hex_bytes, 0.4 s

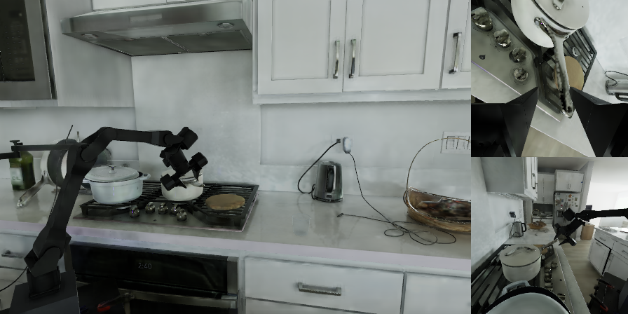R -182 282 1062, 21 77 60, 78 -50 37, 50. Camera 456, 0 17 99, 100 1 0

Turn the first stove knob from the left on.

AA054C92E85F814A596C0
